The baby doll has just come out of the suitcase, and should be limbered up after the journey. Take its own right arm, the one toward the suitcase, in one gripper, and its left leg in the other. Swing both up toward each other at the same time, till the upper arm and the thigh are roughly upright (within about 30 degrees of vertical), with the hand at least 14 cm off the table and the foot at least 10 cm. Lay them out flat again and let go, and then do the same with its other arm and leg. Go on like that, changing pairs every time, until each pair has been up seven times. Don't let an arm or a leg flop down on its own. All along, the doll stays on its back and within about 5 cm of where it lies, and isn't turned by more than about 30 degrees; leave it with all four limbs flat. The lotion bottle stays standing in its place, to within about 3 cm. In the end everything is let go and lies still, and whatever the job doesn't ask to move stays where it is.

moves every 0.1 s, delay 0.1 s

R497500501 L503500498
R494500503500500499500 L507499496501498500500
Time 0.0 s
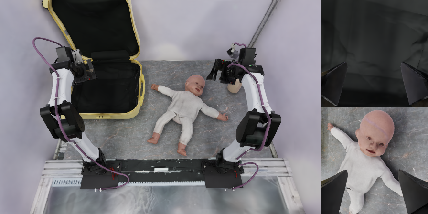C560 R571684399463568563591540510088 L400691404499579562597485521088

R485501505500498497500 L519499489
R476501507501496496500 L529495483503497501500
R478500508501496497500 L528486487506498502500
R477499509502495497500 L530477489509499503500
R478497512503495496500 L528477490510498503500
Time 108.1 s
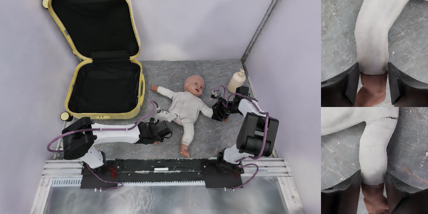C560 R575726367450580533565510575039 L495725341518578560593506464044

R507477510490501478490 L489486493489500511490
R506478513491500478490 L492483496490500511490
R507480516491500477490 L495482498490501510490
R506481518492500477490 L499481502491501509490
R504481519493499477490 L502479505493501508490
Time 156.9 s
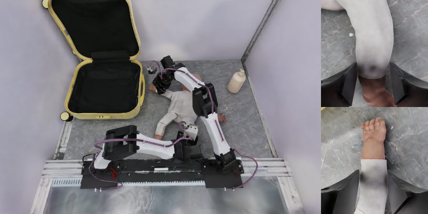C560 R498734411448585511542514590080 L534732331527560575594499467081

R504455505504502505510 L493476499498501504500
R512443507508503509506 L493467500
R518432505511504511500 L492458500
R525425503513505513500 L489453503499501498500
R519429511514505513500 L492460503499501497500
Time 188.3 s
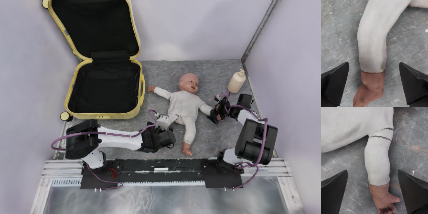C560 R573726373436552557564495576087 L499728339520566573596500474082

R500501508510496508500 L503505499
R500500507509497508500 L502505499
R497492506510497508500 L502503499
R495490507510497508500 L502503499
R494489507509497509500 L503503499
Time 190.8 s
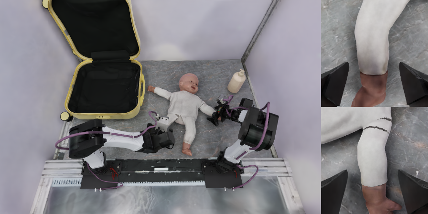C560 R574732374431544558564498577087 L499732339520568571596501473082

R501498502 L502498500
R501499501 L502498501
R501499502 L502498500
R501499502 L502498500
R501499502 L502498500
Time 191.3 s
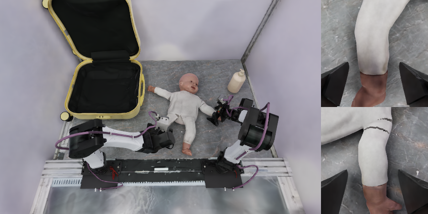C560 R574732374431544558564499577087 L499732339520568571596501473082

R501499502 L501498501
L501498501
L501498501
L501498500
L501498500
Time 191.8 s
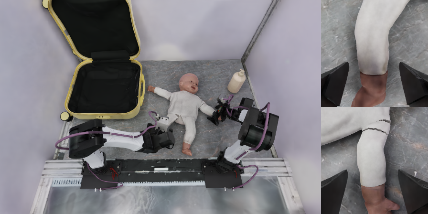C560 R574731375431544558564498577087 L499732339520568571596501473082

L501498500
R501501500500501499460 L501498501500500500460
R501502500500501499460 L501498501500500500460
R502506494494502498460 L496500498498500503460
R502511487488503496478 L490503494495501506484
R504508483482503491482 L487501492492501509486
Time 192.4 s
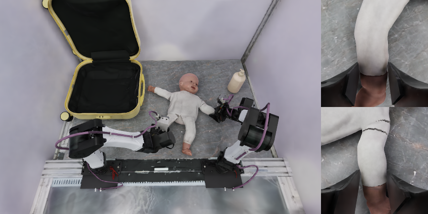C560 R574731374431545557564499577042 L499732339520568571596501473044

R507505481478503486486 L485499490489501511486
R512499484477504481487 L485495490488501512486
R513495485477504478487 L484493489487501513490
R512493487477505477487 L484492490487501513490
R511491491479505476490 L484491490488501513490
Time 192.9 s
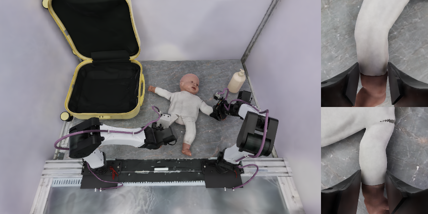C560 R574726372442568545564504577040 L499727338515576563596504472044

R510489494480505476490 L484490491488501513490
R510488496481504475490 L485490492488501513490
R509487498482504475490 L486488493488501513490
R508487502483503475490 L487488495488501513490
R507490505483502475490 L489485498490501512490
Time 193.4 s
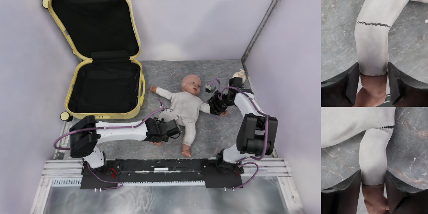C560 R571718373461588528565505576040 L500718338510583555596507472044

R505490507484502474490 L492483501491502511490
R503490508485501474490 L495482505493502509490
R501490509485500475490 L498481508494502508490
R499491509485500476490 L501483512496502507490
R498492510485500476490 L504483515497502506490
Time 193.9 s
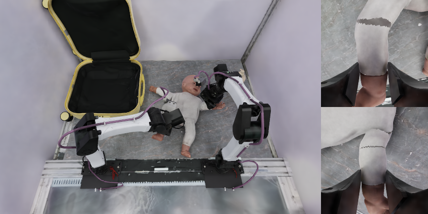C560 R567713377479597512564504577040 L502710342507586551595509471044

R497493510487500477490 L507486518497502505490
R496494511488499477490 L510487522498502504490
R496496511490499479490 L512491523499502503490
R496498512491499481490 L513494524
R498499513494499484490 L512498522500501502490
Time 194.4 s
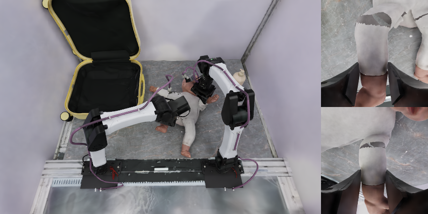C560 R561710382497600497562504579041 L507704350506587549595510471044

R499500514497499487490 L511500520
R500501514500500490490 L509502515500500501490
R500501515503500493490 L507502512
R500502518507499497490 L503503505501499500490
R498503521510498500490 L500503501501498499490
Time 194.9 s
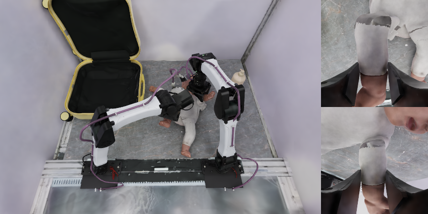C560 R559711385503600492561505579041 L510703355506587549595510472044

R499504522514497505490 L496504493502496498490
R500504524518496509490 L492505486502494497490
R505503519522495513490 L488510478502493496490
R511500514523495515490 L485514472501492497490
R515500511524494517490 L487520471501492496490
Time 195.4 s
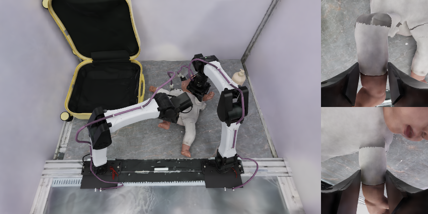C560 R559712385487599505558503581041 L507704349506586551596508475044

R516501510524493517490 L490525473502492496490
R518504509525492518490 L495530478503493495490
R521506507525491517490 L498534483504494494490
R523511506525491517490 L502535490506495493490
R524515506525490516490 L505535496509496492490
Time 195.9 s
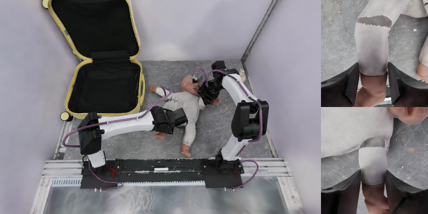C560 R565713380463590523556502583041 L502713339505585552597508478044

R522520508526491516490 L508530502512496490490
R521524509525492515490 L511524508515497488490
R517526511525493515490 L512516511517497487490
R514527513525494514490 L513511513517497487490
R511527515525495514490 L512508512517497487490
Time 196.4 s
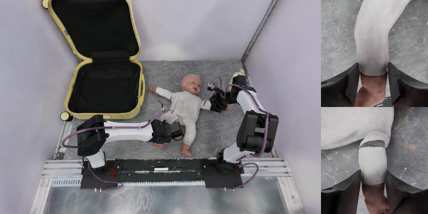C560 R574721375443572540557500582041 L502727337509580560598505479044

R506522515526495515490 L510508511516498488490
R504520515525495515490 L508508509515498489490
R503519514523495514490 L505507507513498491490
R501513514520495510490 L504503506510498492490
R500511512516496507490 L502502505508498494490
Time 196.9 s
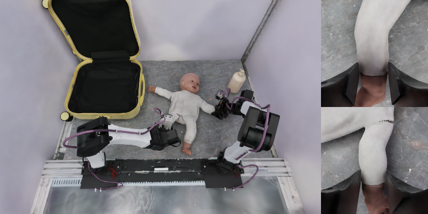C560 R576730375433555549559499581041 L503732338513572568598502479044

R500509509512497505490 L500502504506498496490
R500509506510498504490 L499503503505498497490
R501510504509498503490 L498503502504498497490
R501509503508498502490 L498504502504498498490
R500511501506498501490 L496505501503498498490
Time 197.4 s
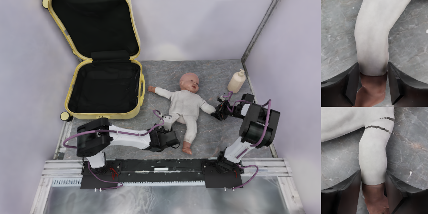C560 R576731376430549552559499581041 L503732339515570570598501479044

R500513499504499500490 L495506500503498499490
R501516497502499500490 L493507499503499500490
R501518495501499500490 L492508499
R500518495 L492508499
R501517495 L492507499
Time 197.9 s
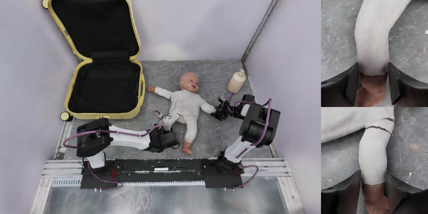C560 R576731376429546553559498581041 L503732339515569571598500479044

R501517495 L492507499
R501517495 L492507499
R501517495 L492507499
R501517495 L492507499
R501517495 L492507499499499503490
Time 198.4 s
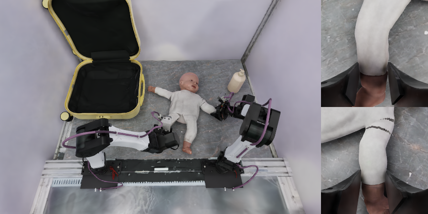C560 R576731376429546553559498581041 L503732339516567572598499479044

R501517495 L492507499499499503490
R501501495499500499540 L492495499499499503540
R500485495499500499540 L492483499499499503540
R500478495499500499540 L492474498499499503533
R501471497499500499511 L494466498
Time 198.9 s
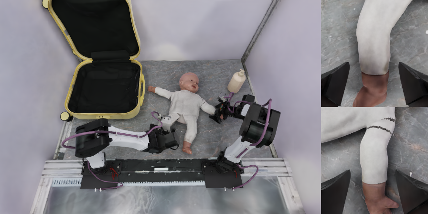C560 R576729376429547552558498581081 L502731339515568572598500479082

R502464499499500500507 L497455496
R501461498497500501500 L495449492499499503500
R501457500496500501500 L492447484499499504500
R502454502496500501500 L489447478499499505500
R502460504495500502500 L484456474499499506500
